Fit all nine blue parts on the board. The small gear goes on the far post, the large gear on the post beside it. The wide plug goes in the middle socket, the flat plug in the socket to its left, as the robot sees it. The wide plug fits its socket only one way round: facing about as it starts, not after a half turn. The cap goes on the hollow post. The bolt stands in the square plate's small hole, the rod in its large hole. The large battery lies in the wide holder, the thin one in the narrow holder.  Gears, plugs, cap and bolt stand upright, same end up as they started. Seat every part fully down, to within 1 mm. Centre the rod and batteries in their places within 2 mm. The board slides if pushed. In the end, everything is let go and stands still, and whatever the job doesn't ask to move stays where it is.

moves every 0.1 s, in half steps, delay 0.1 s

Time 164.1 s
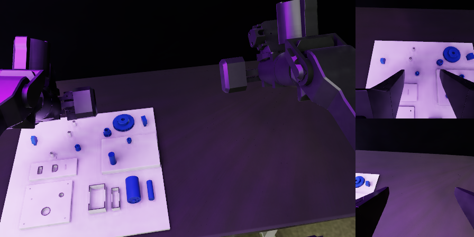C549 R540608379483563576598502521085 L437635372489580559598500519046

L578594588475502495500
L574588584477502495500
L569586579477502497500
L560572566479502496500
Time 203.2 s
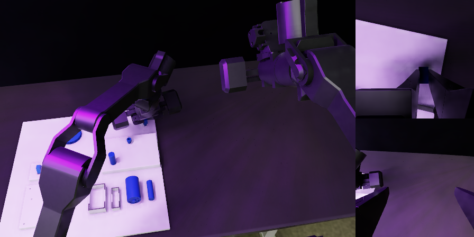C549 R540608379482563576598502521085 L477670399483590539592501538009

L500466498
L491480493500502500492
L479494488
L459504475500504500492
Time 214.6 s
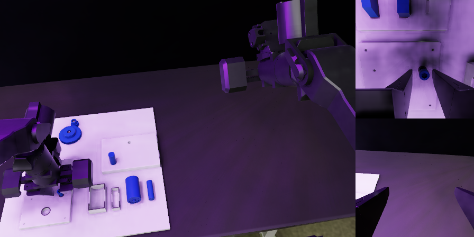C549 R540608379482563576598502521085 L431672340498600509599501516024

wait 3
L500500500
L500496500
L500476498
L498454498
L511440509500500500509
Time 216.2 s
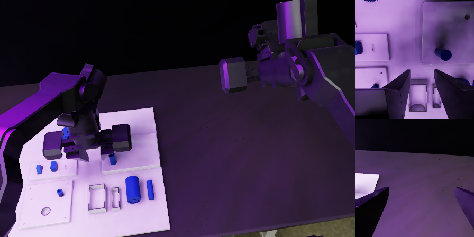C549 R540608379482563576598502521085 L454661358497600509599501515031

L537500528
L516500514
L505500506
hold
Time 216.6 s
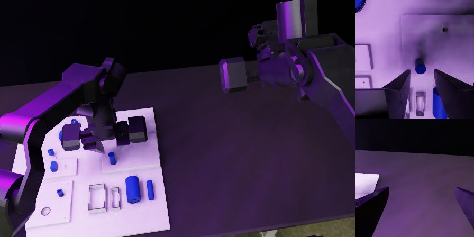C549 R540608379482563576598502521085 L460661363498600509599501516031

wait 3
L500508500
L500518500
L500528502
L498532502
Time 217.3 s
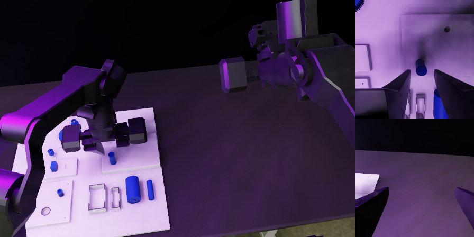C549 R540608379482563576598502521085 L460663363498600508599501516031

L498528500
L500520500
L500508500500500500476
L500502500500500500476
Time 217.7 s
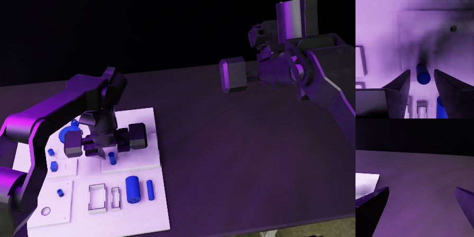C549 R540608379482563576598502521085 L460668363498600508599501516024

L500500500500500500490
L502500500500500500495
L502500500500500500495
L500500500500500500495
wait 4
L500482500
L500462498
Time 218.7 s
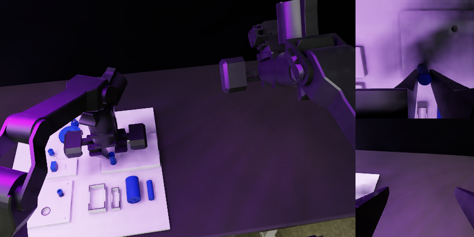C549 R540608379482563576598502521085 L460668363497600508599502516012

L500450498
L498450498
L489470489
L478490480
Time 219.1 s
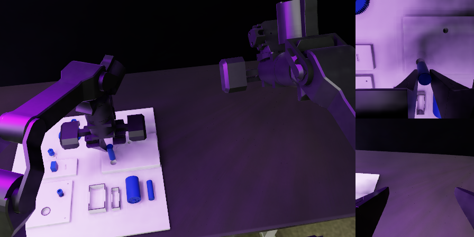C549 R540608379482563576598502521085 L460659363497600508599501516012

L455502461
L440504447
L424502432
L417502425
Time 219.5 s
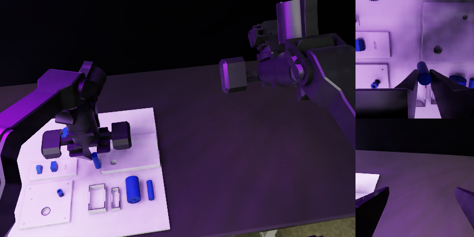C549 R540608379482563576598502521085 L450659354497600508599501517012

L414502419500502502490
L412504419
L421514428
L428526436498500502490
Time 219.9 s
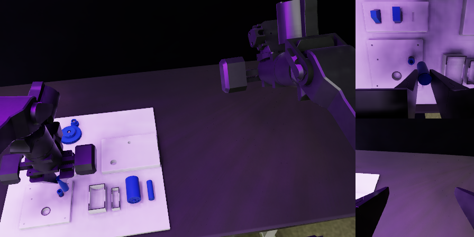C549 R540608379482563576598502521085 L433659339497600509599501516012

L450528453
L466528468
L484518486
L495508494
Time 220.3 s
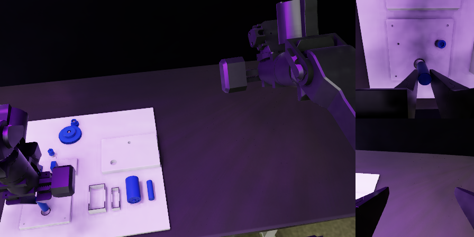C549 R540608379482563576598502521085 L425664330497600508599501516012

hold
hold
hold
hold
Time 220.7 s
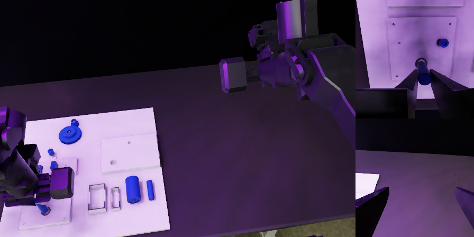C549 R540608379482563576598502521085 L424664330497600508599501516012

L498504500
L500508500
L500510500
L500512500
L500512500
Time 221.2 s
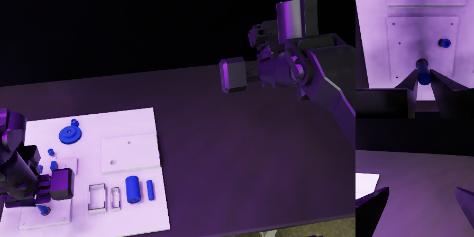C549 R540608379482563576598502521085 L424666330497600509599501516012

L500512502
L500512500
L500512500
L500506500
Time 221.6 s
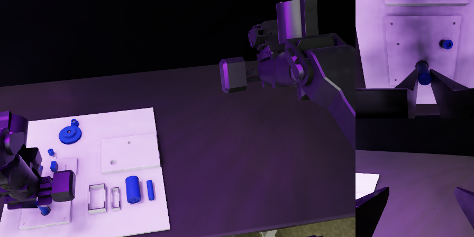C549 R540608379482563576598502521085 L424668330497600509599501516012

hold
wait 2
L500500498500500500514
L500500500500500500514
L500500500500500500513
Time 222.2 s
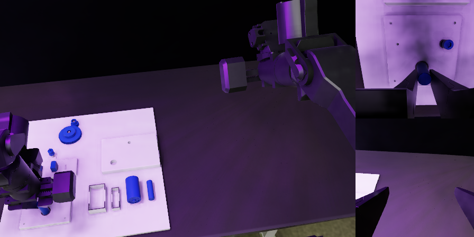C549 R540608379482563576598502521085 L424668330498600509599501516021

L500496500
L500482500
L500468500
L500462500
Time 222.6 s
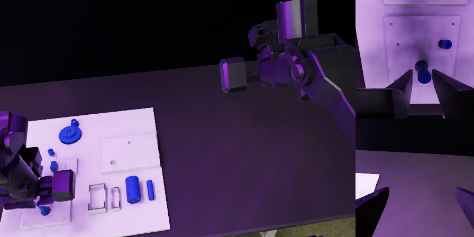C549 R540608379482563576598502521085 L424666330498600509599501516025

L500462498
L514476502500498500518
L531490507498498498518
L562500515498498498507
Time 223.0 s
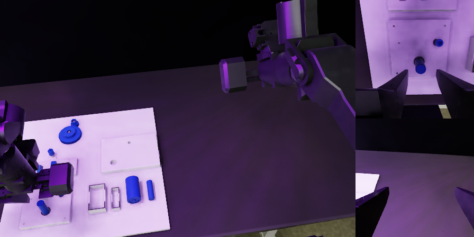C549 R540608379482563576598502521085 L426661331498600508599501516041

L583502523496498498500
L608506526494498497500
L616508529494496497500
L624512528494498497500
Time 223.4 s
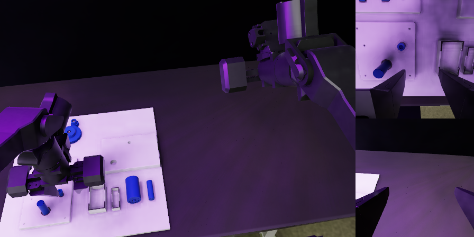C549 R540608379482563576598502521085 L444661335498600505599501517044

L622514528494496497500
L612512527494498499500
L599510525496498498500
L571508518
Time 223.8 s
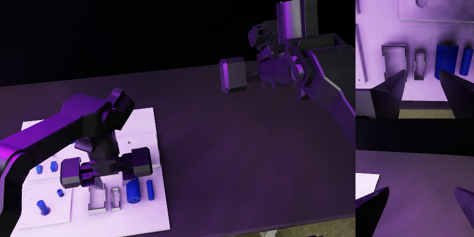C549 R540608379482563576598502521085 L466664341498600501598501519044

L550506510498498498500
L521502506
L506500501
hold
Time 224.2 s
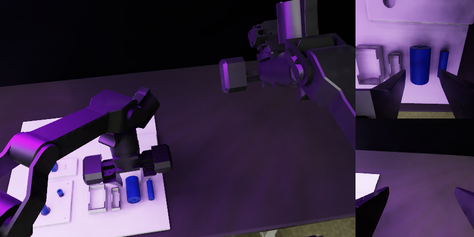C549 R540608379482563576598502521085 L475665343499600500598501520044

hold
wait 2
L500510500
L500518500
L500528500
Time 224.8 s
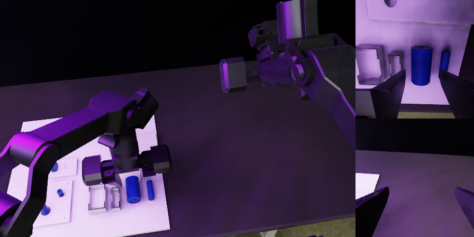C549 R540608379482563576598502521085 L474666343499600499598501520044

L500532502
L500526500
L500518502
L502508500500502500477
